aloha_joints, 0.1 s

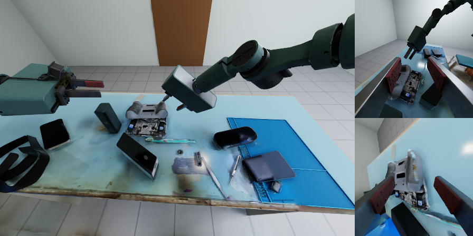R joints 70 100 115 63 19 21 14, 802 27 96, 38 53 -76, -14 -77 -62, 56. L joints -105 38 79 -117 -41 -42 -56, 724 215 220, 26 -93 -24, -96 -28 6, 37. Base. Camera 466 0 403, 65 2 -76, 1 -100 -2
[-1.829, 0.663, 1.376, -2.034, -0.719, -0.728, -0.985, 0.43, 1.217, 1.738, 2.007, 1.101, 0.328, 0.362, 0.238, 0.65, 0.000, 0.000, 0.000]

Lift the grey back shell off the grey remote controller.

[-1.829, 0.663, 1.376, -2.034, -0.719, -0.728, -0.985, 0.41, 1.149, 1.781, 1.986, 1.015, 0.337, 0.368, 0.245, 0.64, 0.000, 0.000, 0.001]
